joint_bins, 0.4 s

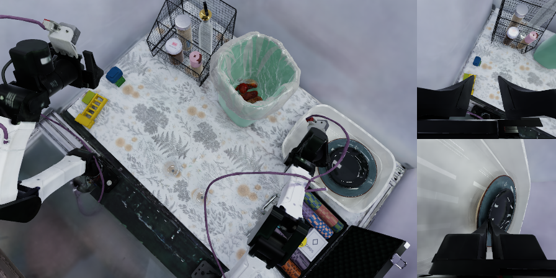R joints 10 137 101 -8 32 -38, 587 -320 46, 69 -43 -58, 23 -63 74, 4. L joints 24 56 72 -51 1 -1, 247 411 301, 75 33 -57, 40 -91 1, 59. Camera 188 -95 963, 18 16 -97, 66 -75 0

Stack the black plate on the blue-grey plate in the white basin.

126 127 129 128 128 126 51 107 119 120 124 121 126 165
